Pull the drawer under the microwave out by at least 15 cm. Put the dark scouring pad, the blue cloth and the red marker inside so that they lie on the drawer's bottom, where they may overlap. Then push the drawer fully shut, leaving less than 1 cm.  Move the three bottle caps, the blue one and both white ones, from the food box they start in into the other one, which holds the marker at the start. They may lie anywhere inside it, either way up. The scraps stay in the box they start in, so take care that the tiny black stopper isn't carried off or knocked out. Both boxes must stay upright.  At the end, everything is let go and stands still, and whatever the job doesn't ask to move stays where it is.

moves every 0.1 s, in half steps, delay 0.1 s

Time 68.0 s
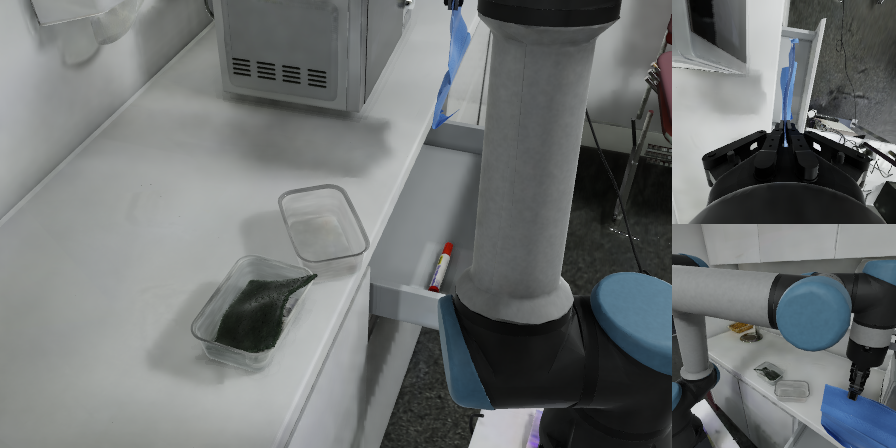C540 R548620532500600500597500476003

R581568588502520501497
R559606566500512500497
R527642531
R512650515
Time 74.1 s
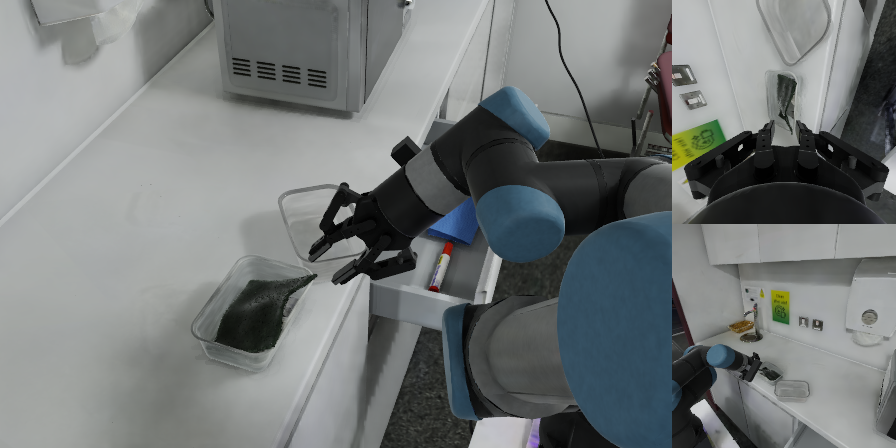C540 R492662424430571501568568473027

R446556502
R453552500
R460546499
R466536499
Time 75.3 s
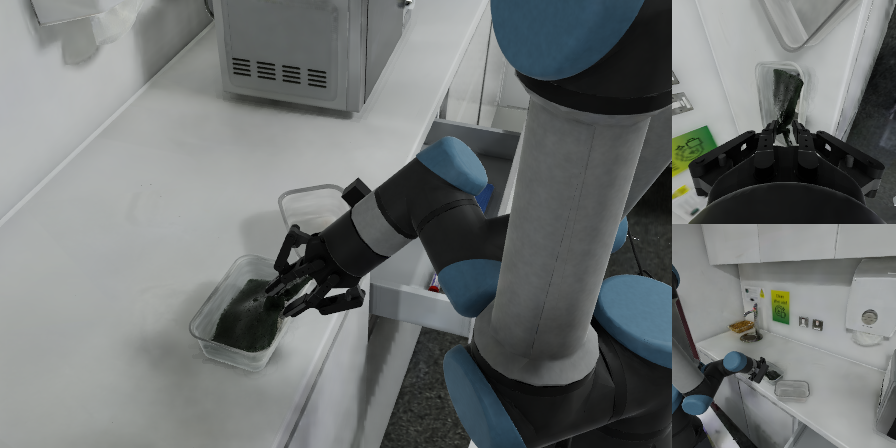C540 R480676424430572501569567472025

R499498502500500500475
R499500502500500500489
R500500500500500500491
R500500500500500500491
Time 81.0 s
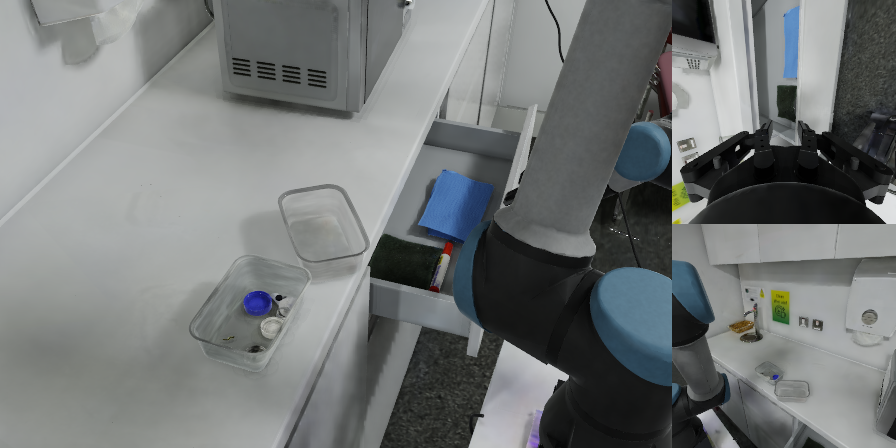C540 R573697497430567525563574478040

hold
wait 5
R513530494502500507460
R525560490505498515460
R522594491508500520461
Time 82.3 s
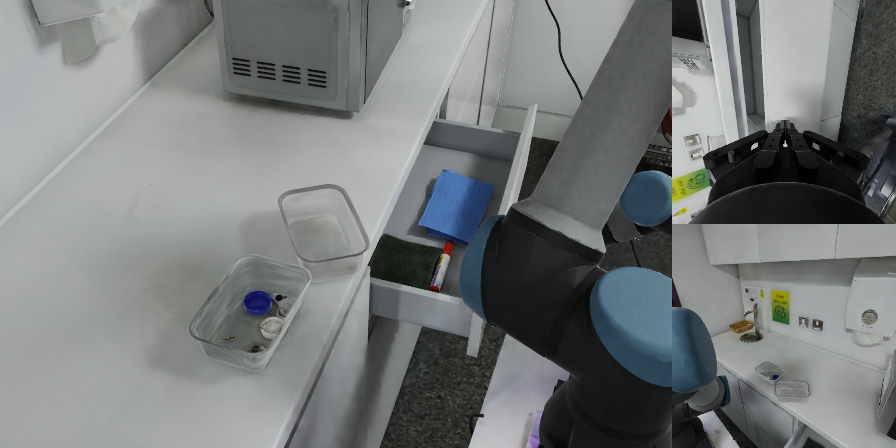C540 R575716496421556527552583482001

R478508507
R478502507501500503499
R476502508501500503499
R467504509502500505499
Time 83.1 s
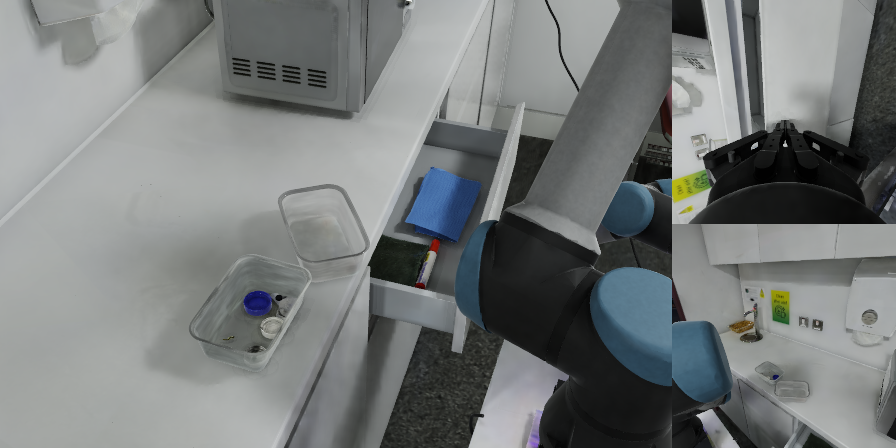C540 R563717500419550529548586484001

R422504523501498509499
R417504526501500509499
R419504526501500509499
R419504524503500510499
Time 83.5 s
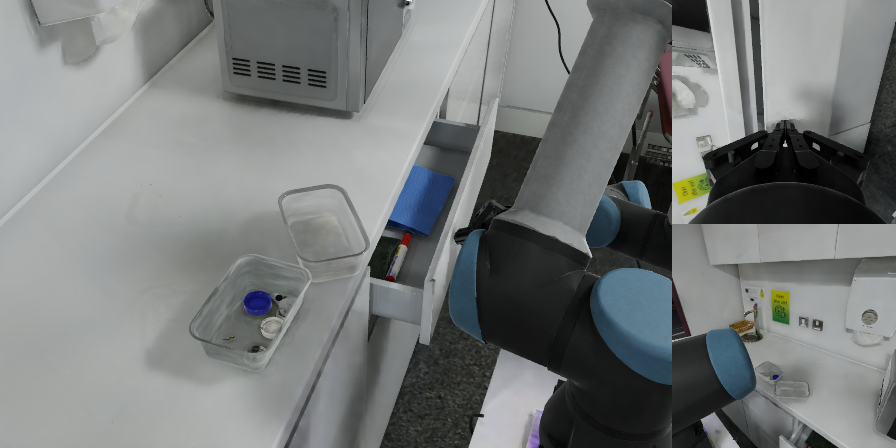C540 R549717505416545530543589485001

R422504523503498510499
R429502521502500507499
R435502521502500507499
R445504517500500506499
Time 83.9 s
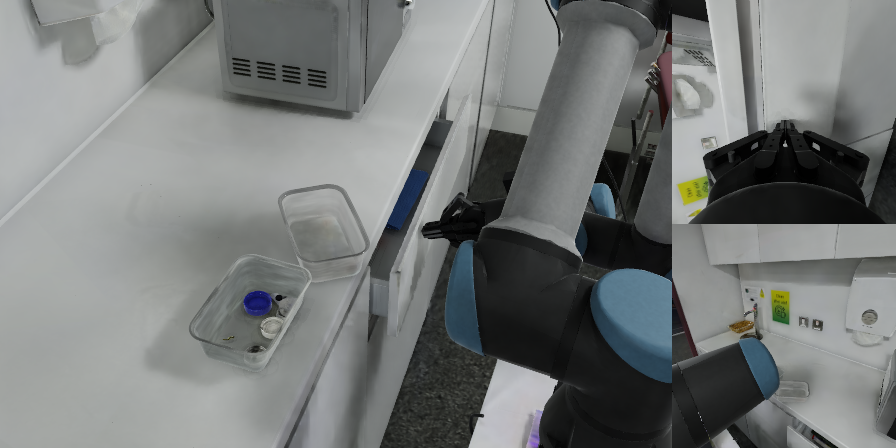C540 R536717509414541531539591487001

R452504515502498507499
R464504511
R469502508
R482502504
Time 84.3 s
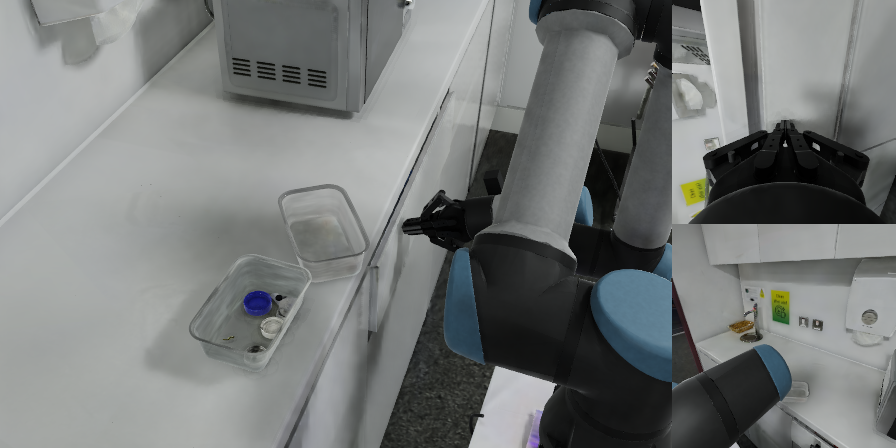C540 R529717512413538531536592488001

R491502501
R496502499
R496502499
hold
hold
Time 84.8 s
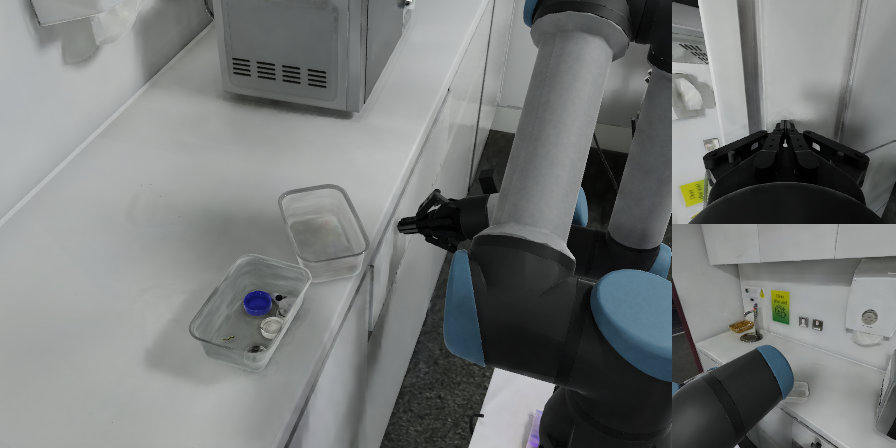C540 R528717512413538530536592488001

hold
hold
R525496490499500497518
R551490482496500492518
R565452468494500481517
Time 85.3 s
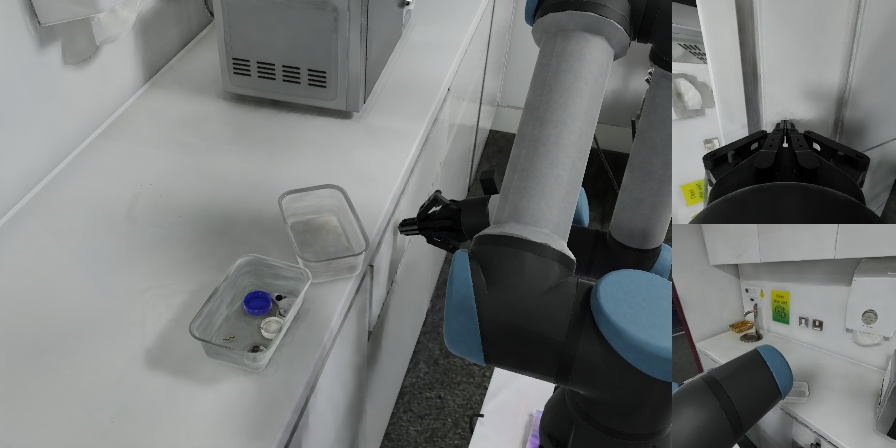C540 R532717510413540530537592487013

R555418460491500471506
R529380455488502462500
R507366456487502459500
R486358450486502457500
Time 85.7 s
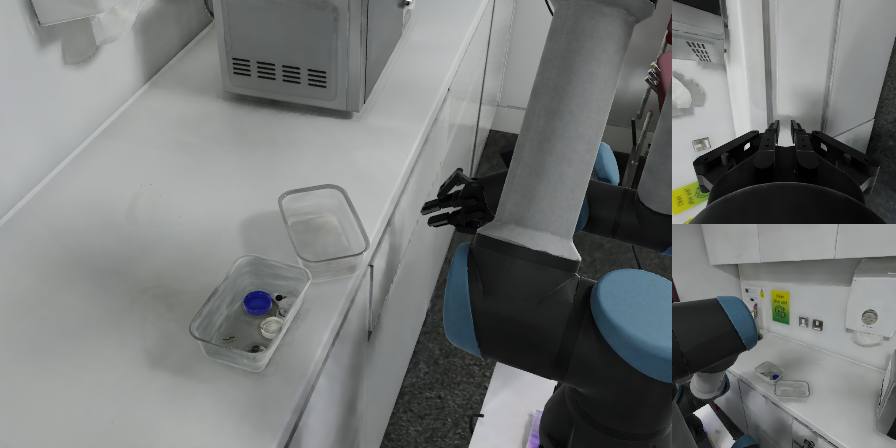C540 R538699503424559527556581480019

R479360446484500456500
R461378431484500454500
R447390417484500454500
R424426403486502457500
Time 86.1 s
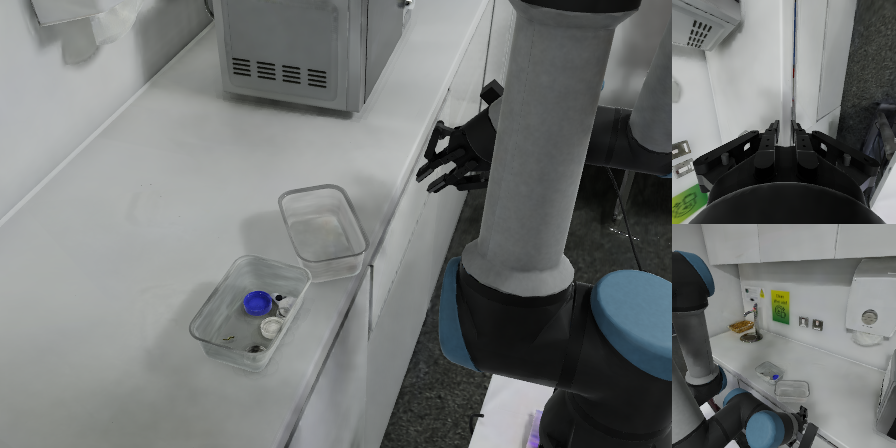C540 R532676491444581519576559473019

R412448395486502463500
R401480390488502468500
R399492390489502471500
R395504388489502471500
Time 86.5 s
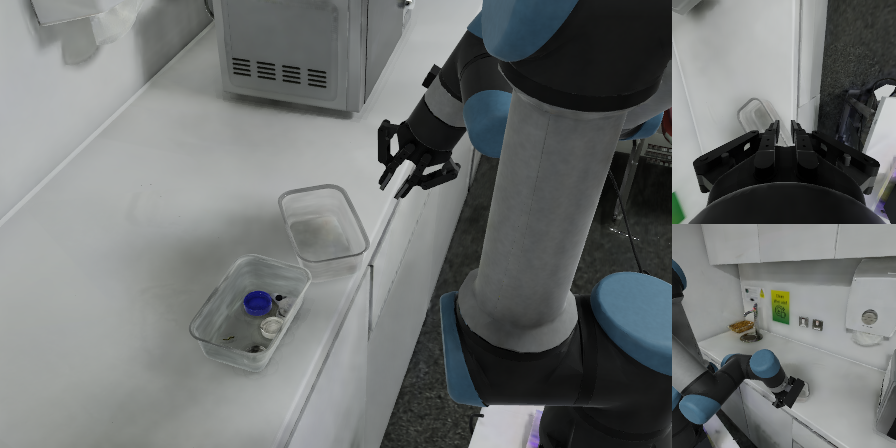C540 R514669471464592512587538468019

R397502389489502471500
R397502391489502471500
R398502394491502471500
R396502393491502471500
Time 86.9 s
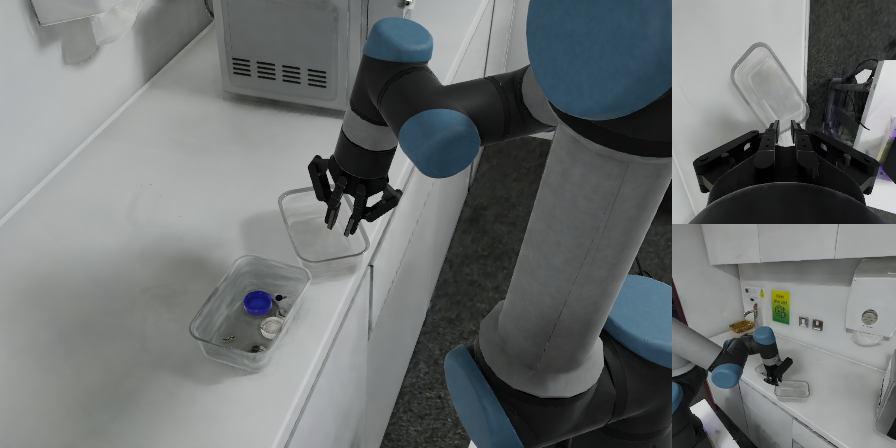C540 R495670451482598506592519465019

R396502393489502471500
R405500403490502473500
R416502413492502476500
R440500436495502483500
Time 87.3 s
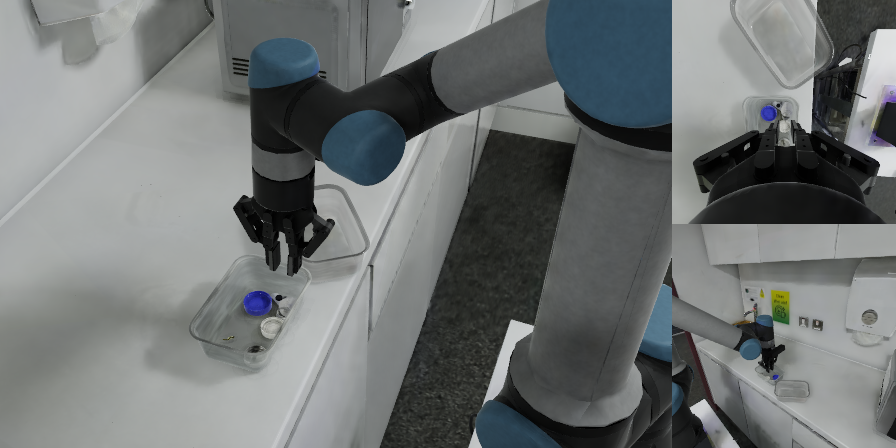C540 R477671432499600500593501463019

R457500455496502488500
R480498480498500493500
R492500493
R499500502
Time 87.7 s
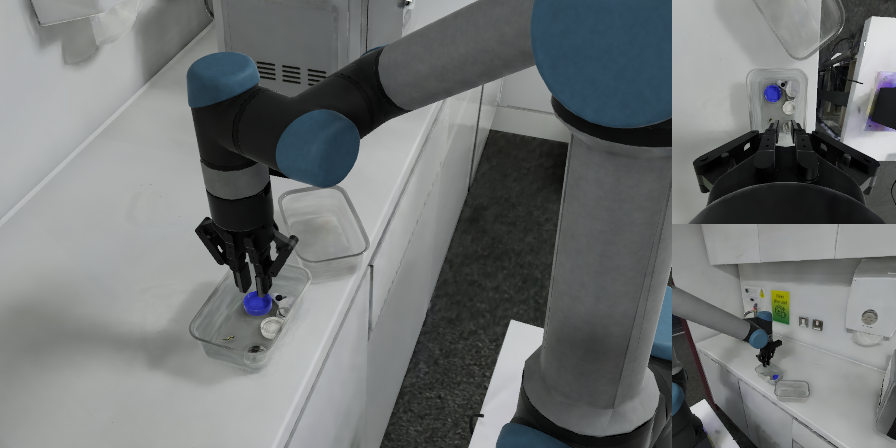C540 R471671426505600498593495463019

hold
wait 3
R501520509499484496500
R503544516497468490500
R503570516496468492500
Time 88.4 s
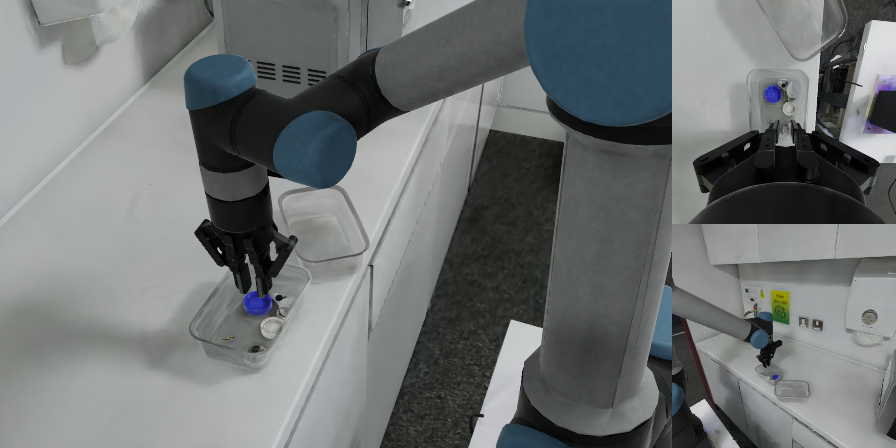C540 R472674428508600498596492472019

R505578510498482495500
R505570504500494500500
R508558501
R507540498
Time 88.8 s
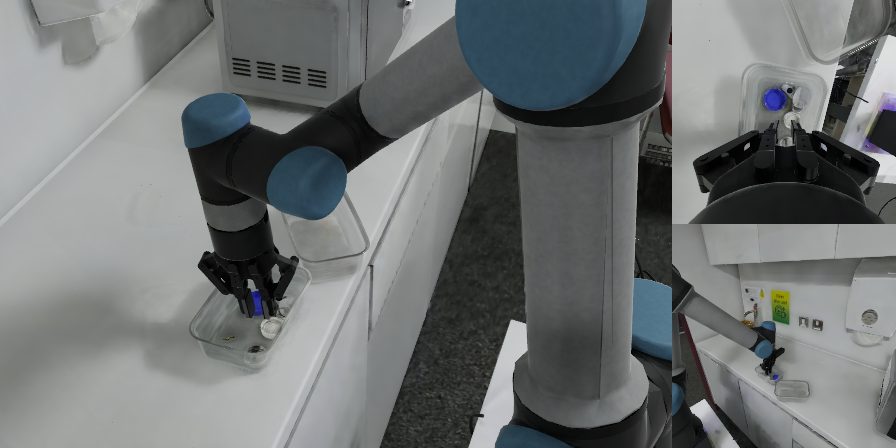C540 R472687429509600498597490480019

R507530498
R503516499
R503508499
R503504499
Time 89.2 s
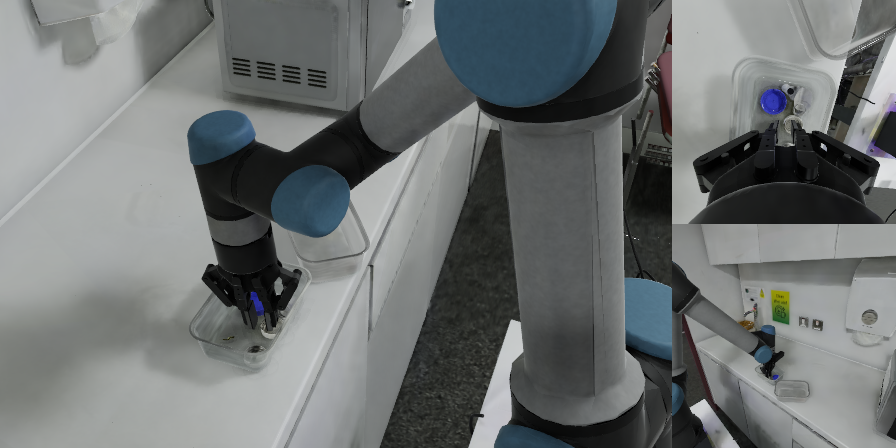C540 R473690429509600498597490480019

hold
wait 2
R503502499500500500481
R502500501500500500481
R502500501500500500482
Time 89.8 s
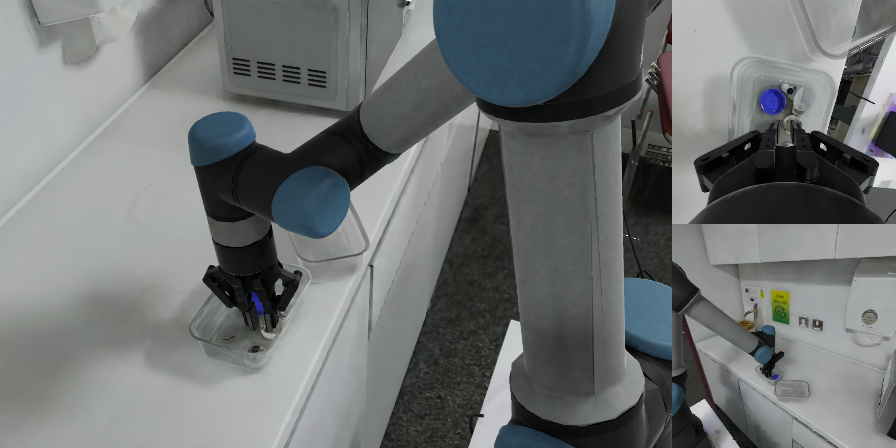C540 R473690429510600498597490480005

R500498500500500500495
R500498500500500500494
R500498500500500500494
R496470501
R493440502
R492394512499494502494
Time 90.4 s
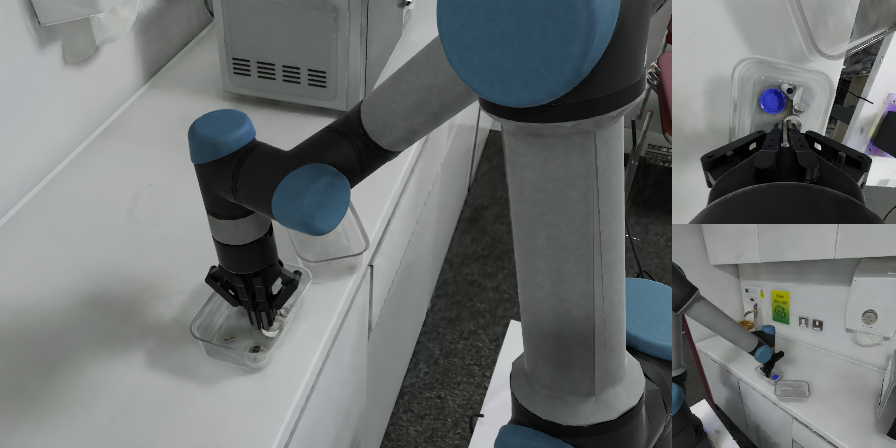C540 R473686429510599498597490480006

R493372521501490504494
R512404572502486507494
R534454614502484507494
R550494647500484506494
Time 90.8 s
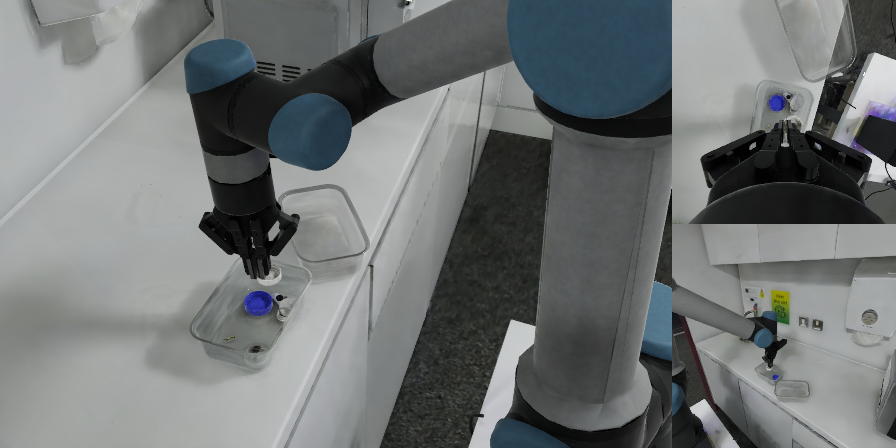C540 R475670440507600499599493487005

R548496645500484506494
R550500647500486506494
R550498645502484505494
R545522631502484505494
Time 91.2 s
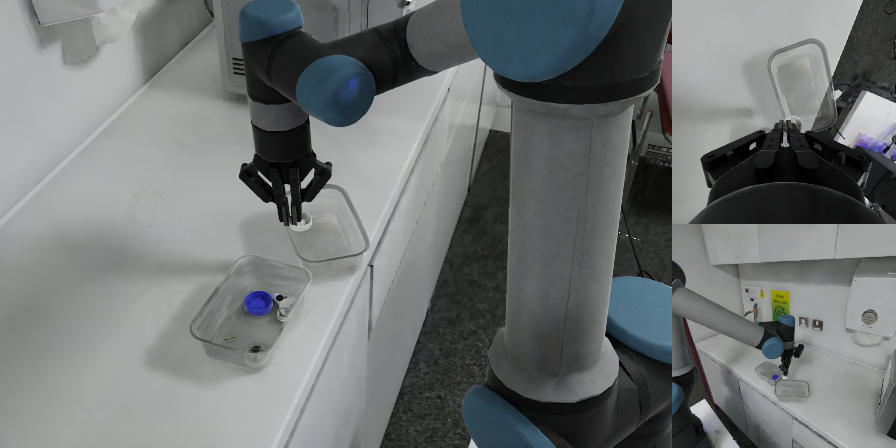C540 R485670466504600499600496497005

R538546615502482507494
R521580567500488506494
R508592531501492504494
R499582502
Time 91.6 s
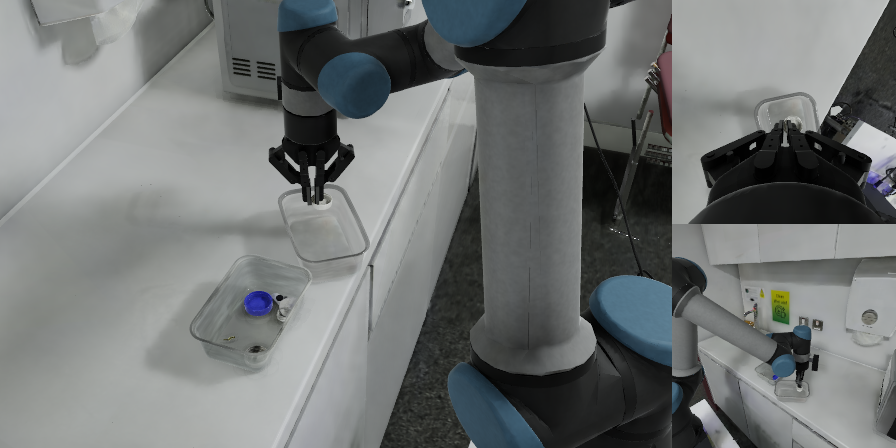C540 R489681481500600500600500506005

R499560502
R500530500
R500514500
hold
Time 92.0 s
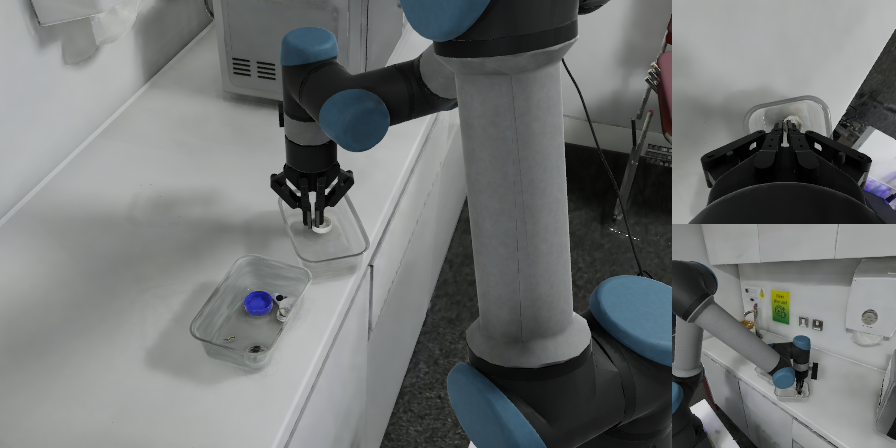C540 R489689481500600500600500506005

hold
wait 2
R500496500498500499514
R500490500500500500514
R500458500500500500514
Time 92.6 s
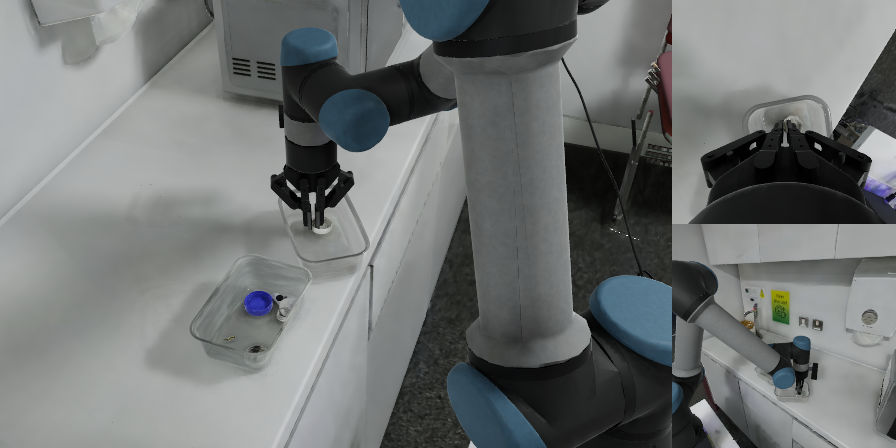C540 R489688481500600499600500506015

R499428502
R490400475499512497500
R479394450499522496500
R462428404500528494500
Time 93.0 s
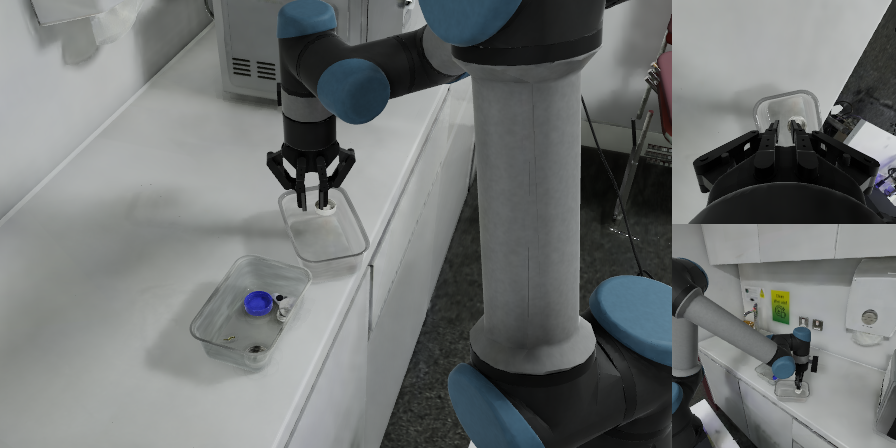C540 R488674476502600498600498500019

R451470374502526494500
R444500353500526494500
R445500351500526494500
R445500351500526494500
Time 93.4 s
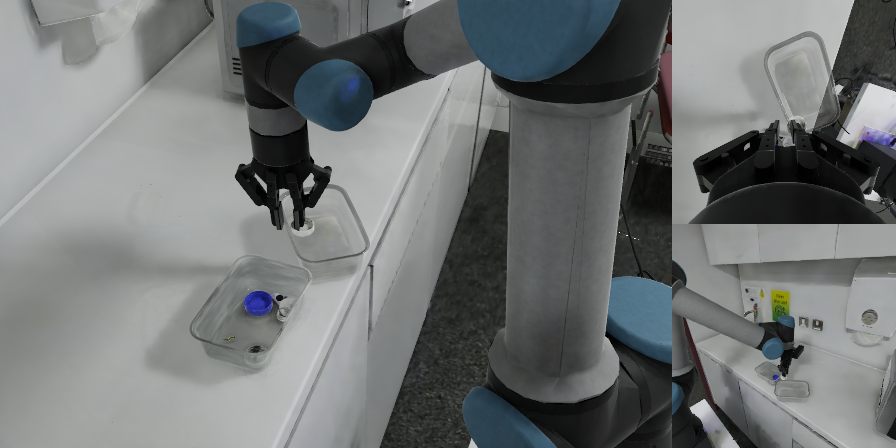C540 R479671452505600498598494483019

R445500349500526494500
R452502360500524494500
R456502372500522494500
R468500406499516496500
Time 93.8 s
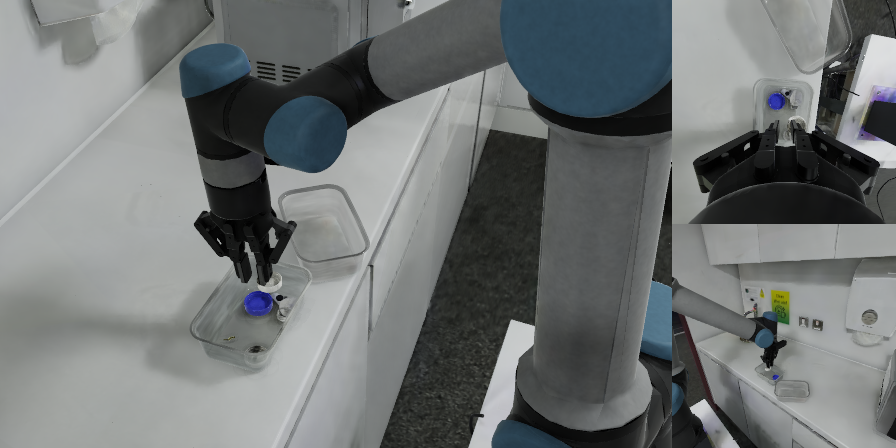C540 R470671426509600497594490468019

R475500432499512497500
R488498468
R495498485
hold
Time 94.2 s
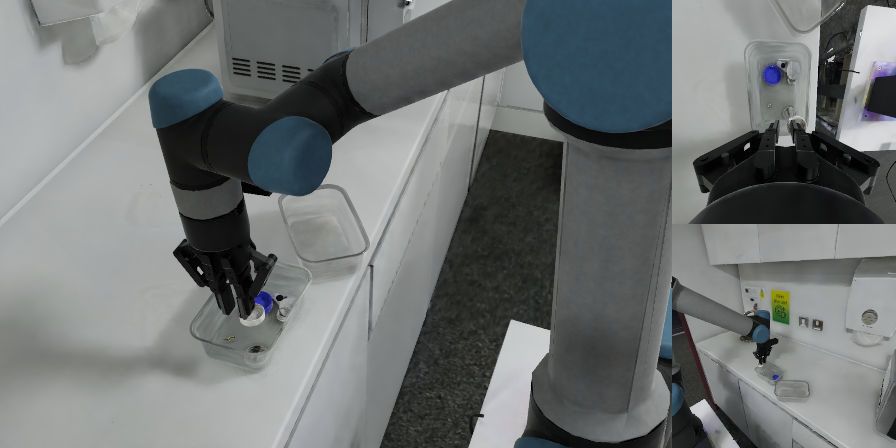C540 R467672418510599495592489463019

hold
hold
R498496499502500501481
R500496500502500501481
R500498500500500500482
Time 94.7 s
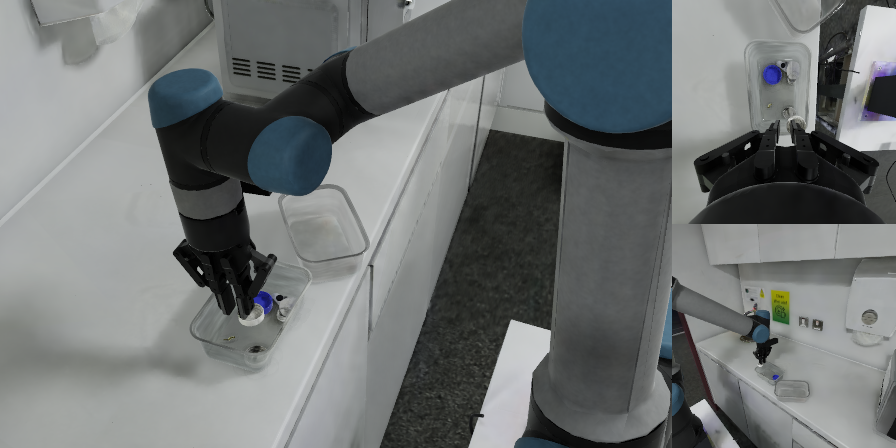C540 R467671418510599496592489463005

R500500500500500500495
R500500500500500500495
R499500502500500500495
hold
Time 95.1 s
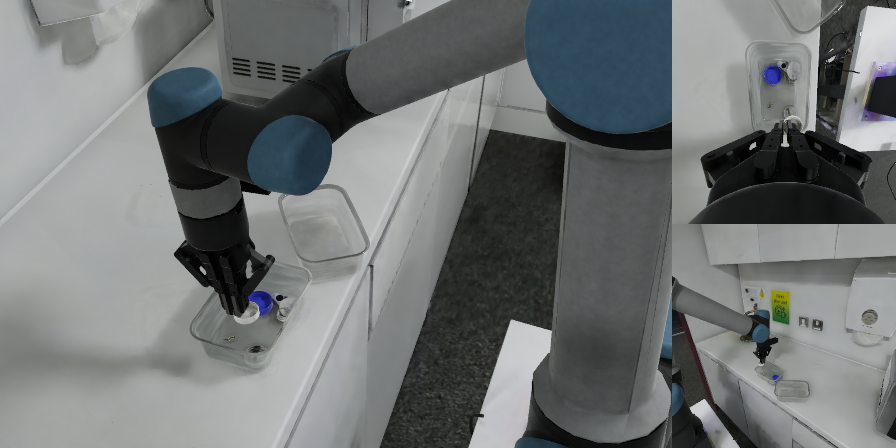C540 R467671418510599496592489463005

R515500531506488500495
R527500563514478503495
R546498610524464504495
R556498635530458506495
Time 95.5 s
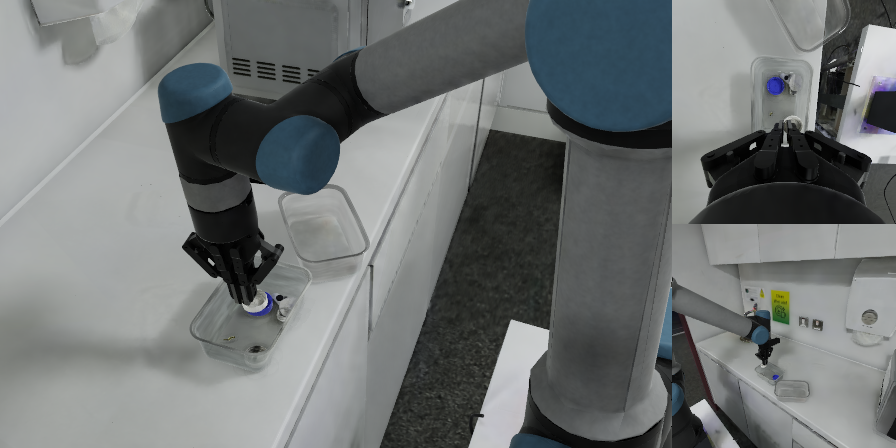C540 R470671427508600504596493473005

R565496652534450506495
R565496652534450506495
R565496652534450506495
R565496651534450506495
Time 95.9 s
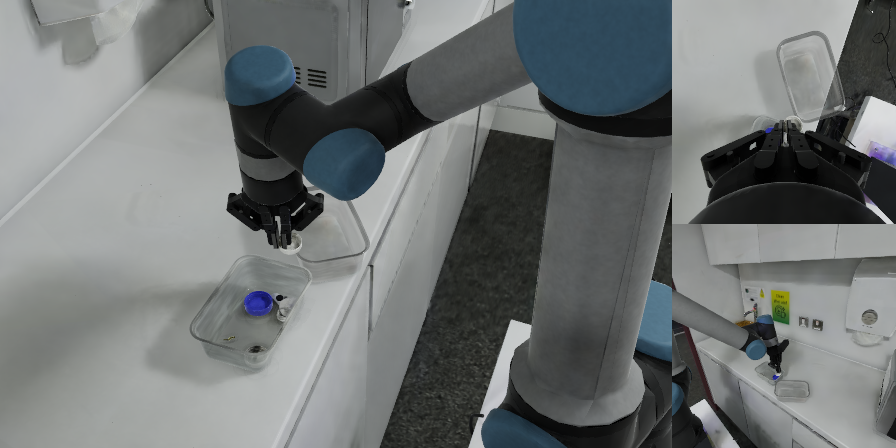C540 R482670456499596527600500504005

R554526634528458506495
R543556617522466504495
R521586573510482501495
R507592541504492499495
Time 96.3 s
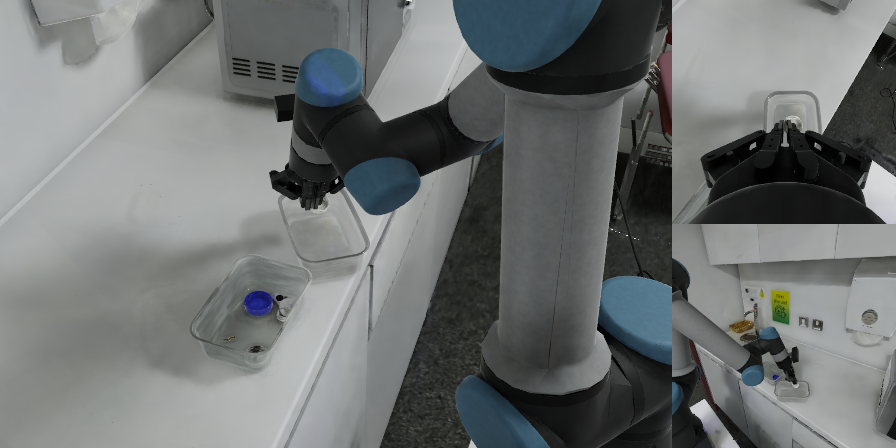C540 R490677478488590541596500527005

R499576510
R501554504
R503524499
R503512499
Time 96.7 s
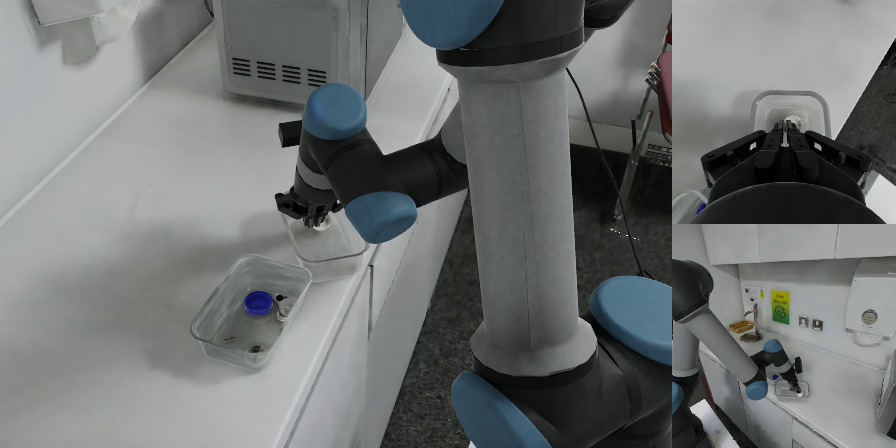C540 R489688480488590541596500527005

R503504497
R503504499
R501504498
hold
hold
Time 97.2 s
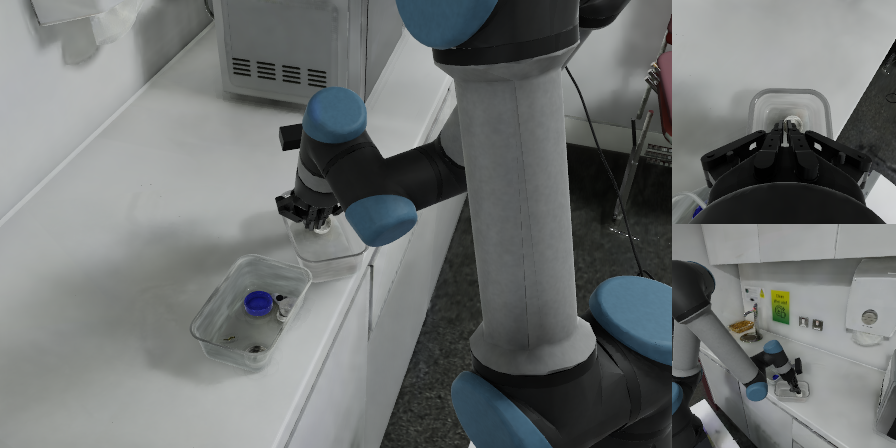C540 R489688480488591541596500527005

R500500500500500500514
R500500500500500500514
R500500500500500500514
hold
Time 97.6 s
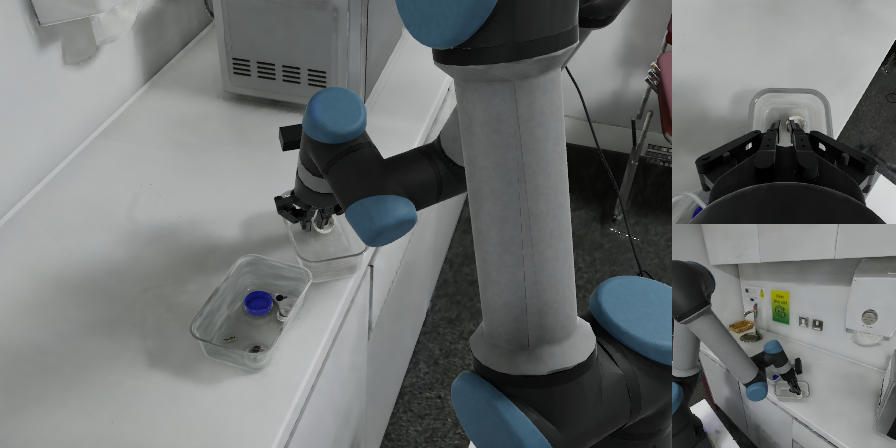C540 R489688480488591541596500527019

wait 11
R500502500
R501506498
R501508498
R501508498
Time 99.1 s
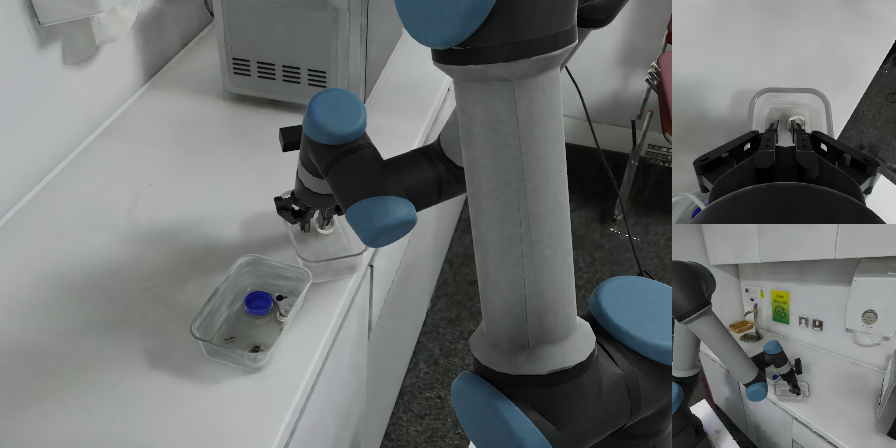C540 R490689479488591541596500527019

R500506500
R501508498
R501508498
R503508497
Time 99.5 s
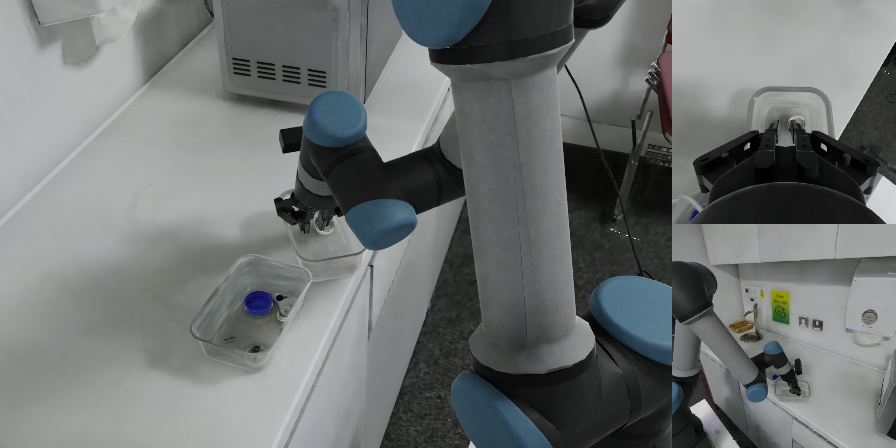C540 R489689480488590541596500527019

R503506497
R501506496
R501506496
R501506496
R501506496
R501506496
R501488498
R500468500500502500500
R499468502500528519500
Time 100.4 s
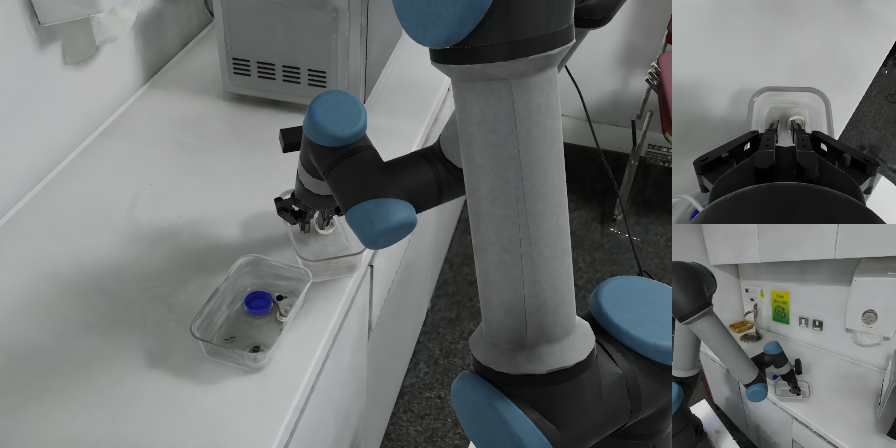C540 R489687480488590541596500527019

R499480504498554535500
R501490504497574545500
R501490504497574545500
R501490504498576546500
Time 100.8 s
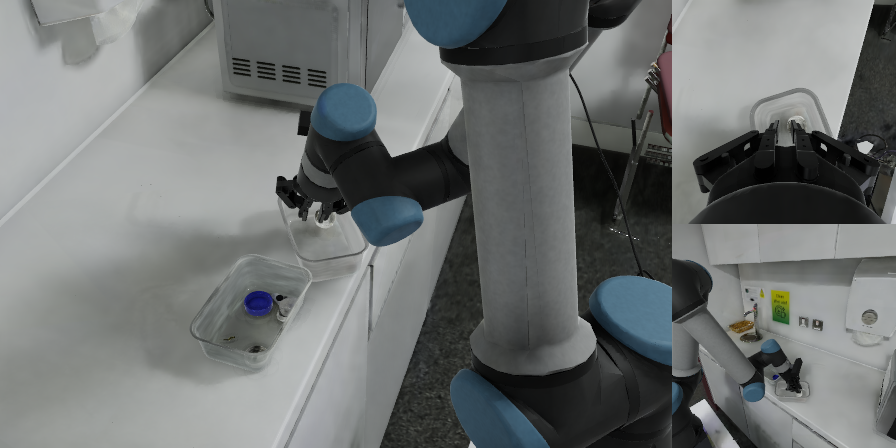C540 R489684480484587546596524488019

R501492504498574548500
R501492504497574545500
R501494503497574545500
R501496503497574545500
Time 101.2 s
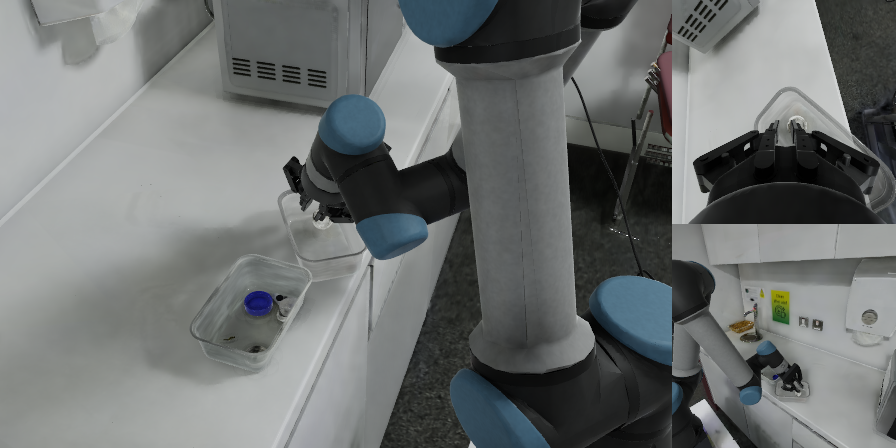C540 R489682481482583553569549447019

R502498501497574545500
R502498501497564539500
R500498500498556535500
R499512502499530521500
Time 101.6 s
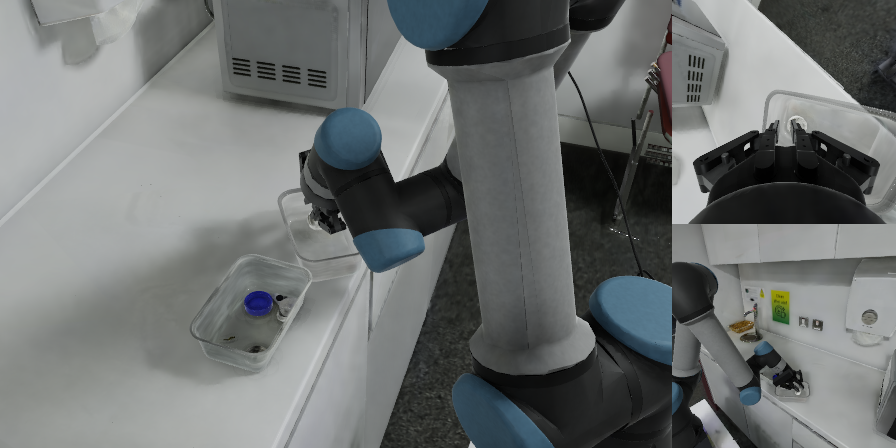C540 R490682482484579559527561425019

R499522504499512508500
R499520502
R499508502
hold
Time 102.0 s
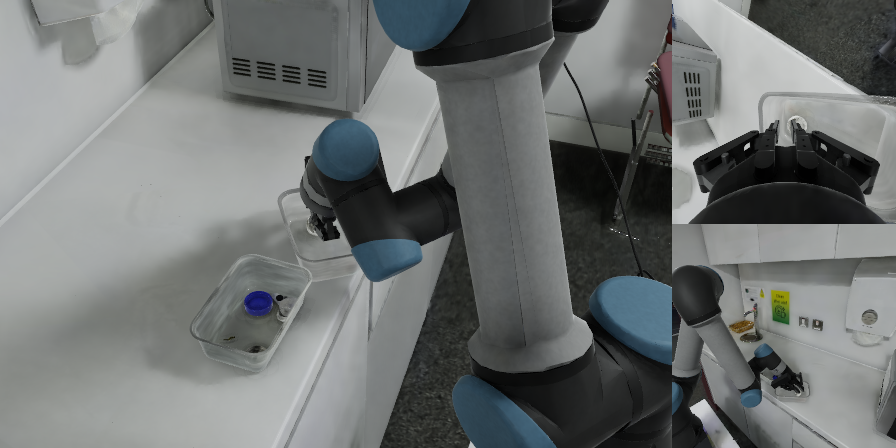C540 R490685482484579559521561424019

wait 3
R500502500
R500504500
R499506502
R499508504
R499506504
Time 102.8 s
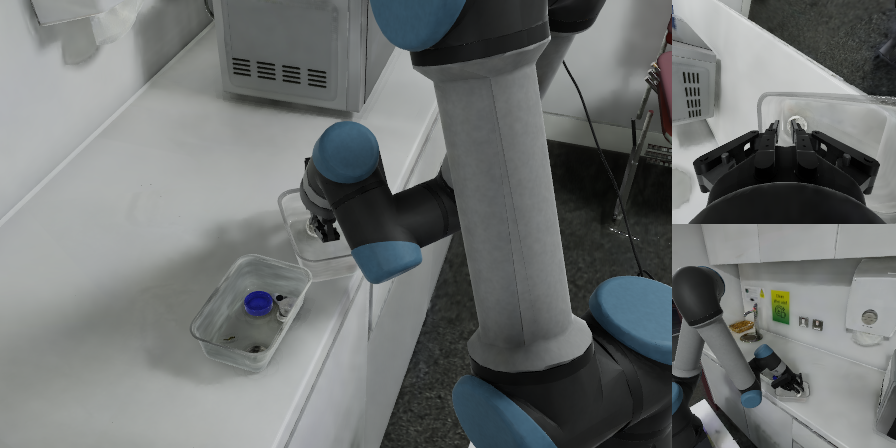C540 R490686483484579559521561424019

R499506502
R499506502
R499508502
R500508500
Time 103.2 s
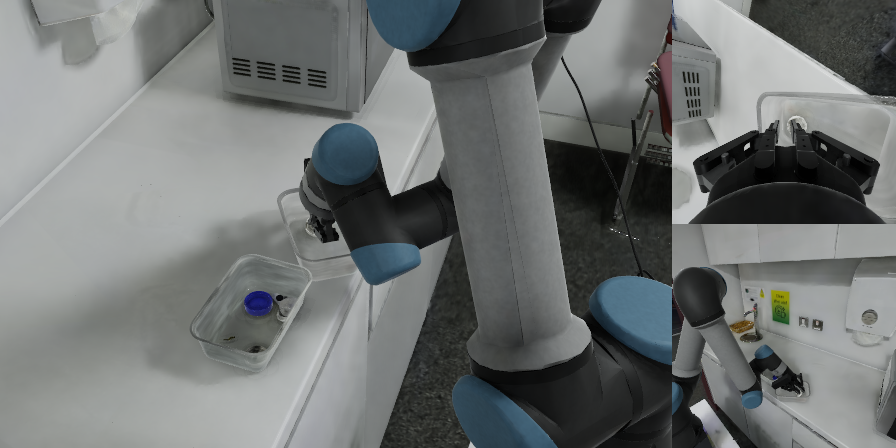C540 R489686483484579560520562424019

R500510500
R502510501
R502510501
R503510499
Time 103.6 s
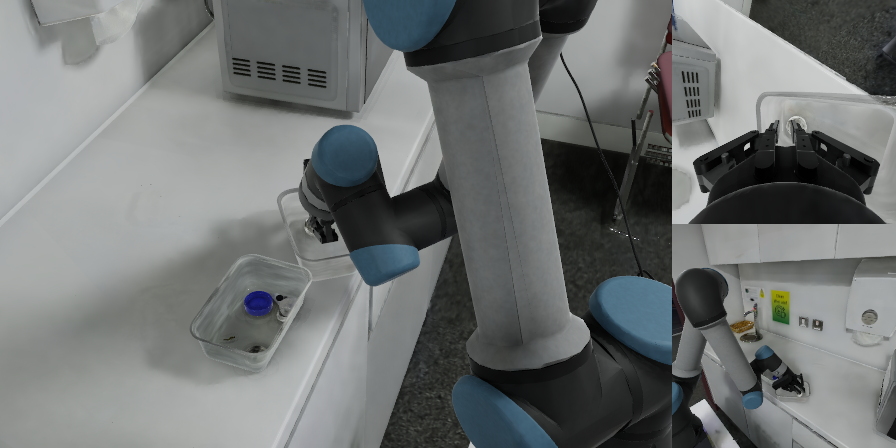C540 R489687484484579560520562424019

R501512498
R501512498
R503512497
R503512497
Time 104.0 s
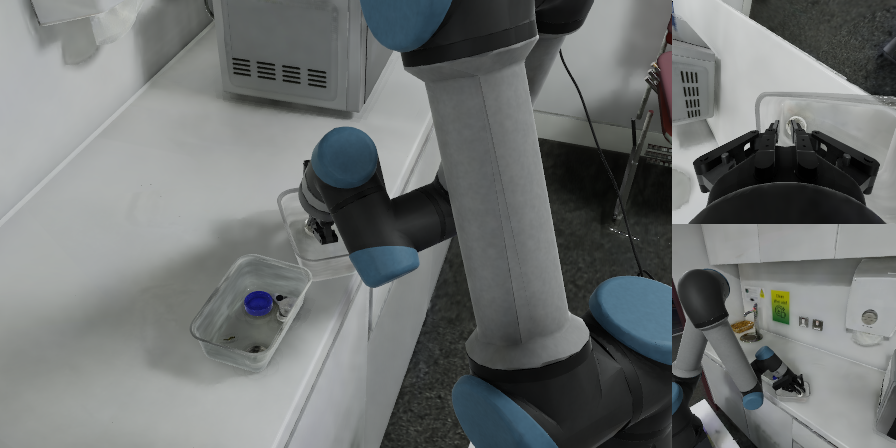C540 R489688484484578560520562424019

R501510496
R501510496
R504510495
R504510495
R502508494
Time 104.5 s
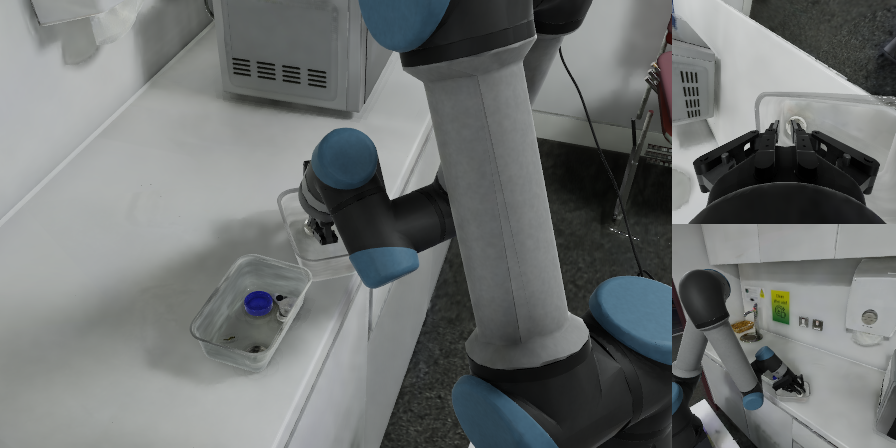C540 R489688484484578560520562424019

R502508494
R504508495
R504508495
R502510494500502500500
R502510494504502501500
R503510492506500502500
R505508493506500500500
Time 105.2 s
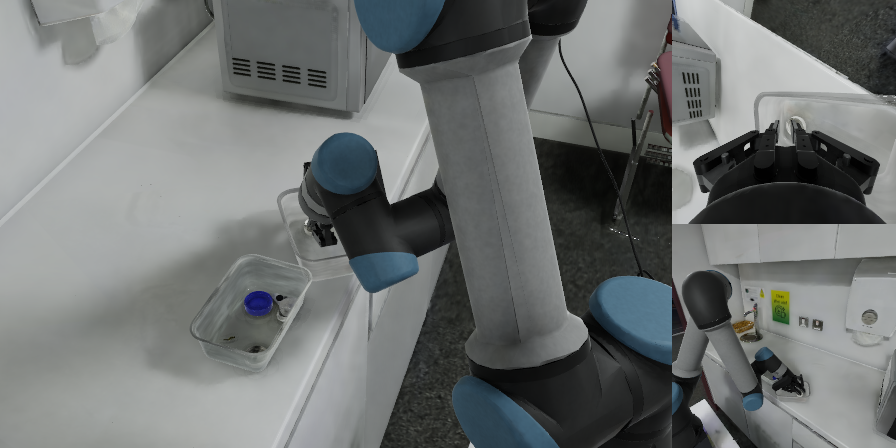C540 R489688484483576562519565426019

R502508494506500500500
R502508494
R502508494504500501500
R503508492504500501500
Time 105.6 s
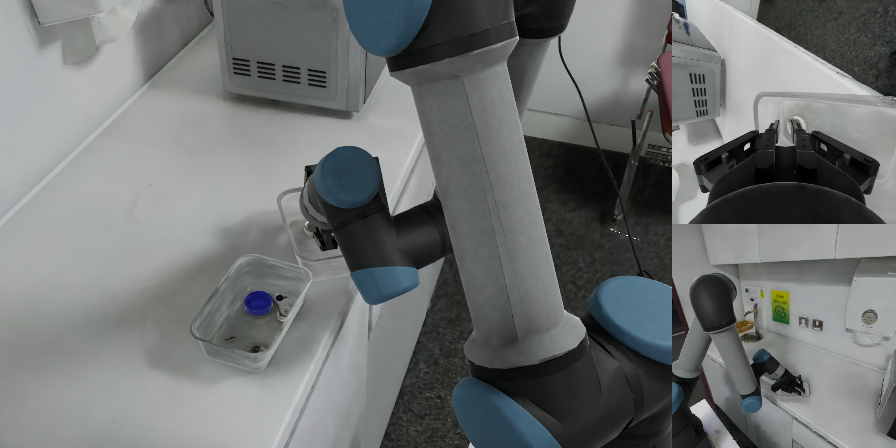C540 R489688484483574566518568429019

R503510492506500500500
R503510492506500500500
R503512492
R500500500
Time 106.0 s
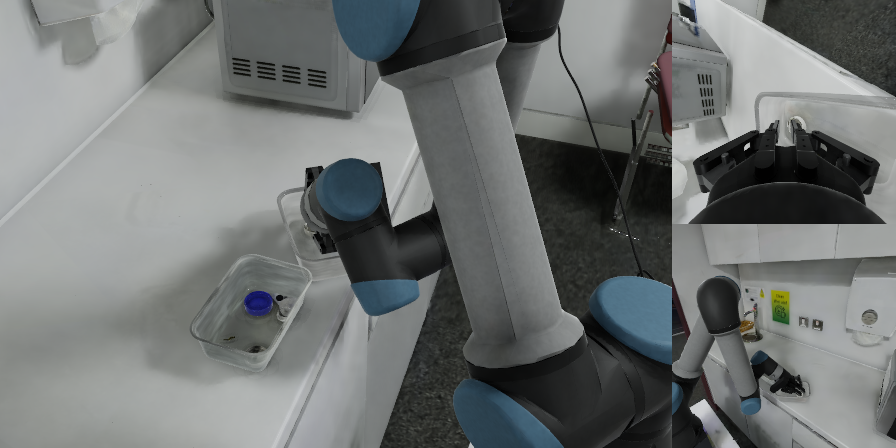C540 R489688484482569570517572433019

R500500500500500500500
hold
R501506496
R501504496
